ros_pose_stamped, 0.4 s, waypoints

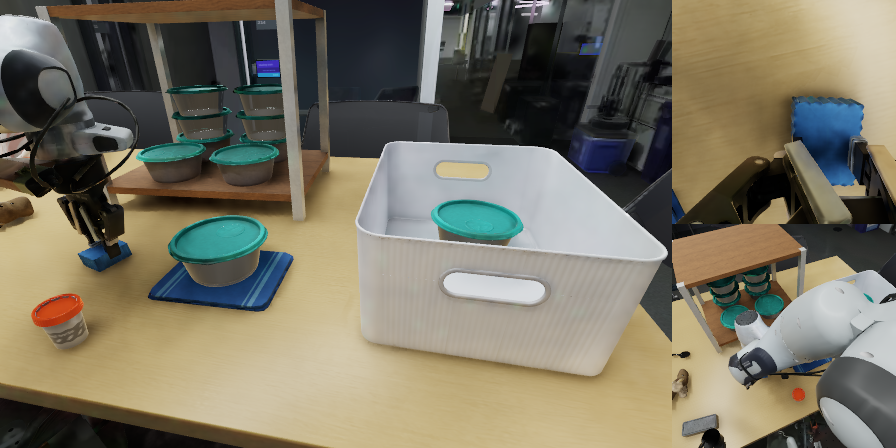R 364 332 23, 0 0 -100, -17 99 0, 36. Camera 174 -316 338, 71 54 -46, 59 -80 -2
pose: {position: {x: 0.3636, y: 0.3318, z: 0.0231}, orientation: {x: -0.086, y: 0.996, z: -0.001, w: 0.000}}
gripper: {position: 0.0364}

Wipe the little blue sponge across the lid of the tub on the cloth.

pose: {position: {x: 0.3644, y: 0.3268, z: 0.1282}, orientation: {x: -0.086, y: 0.996, z: -0.001, w: 0.000}}
gripper: {position: 0.0002}
